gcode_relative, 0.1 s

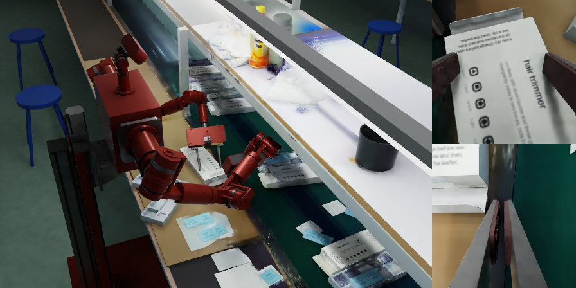R 404 -35 26, -13 42 -90, 99 9 -10, 4. L 327 46 50, -11 -64 -76, -98 18 0, 80. Camera -258 -1452 1267, 31 76 -56, 93 -38 0

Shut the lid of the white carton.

T1 G91 G1 X-4.5 Y-9.6 Z-0.8 A-3.7 B-2.7 C0.2 S3.9
T2 G91 G1 X0.0 Y0.0 Z0.0 A0.0 B0.0 C0.0 S79.6
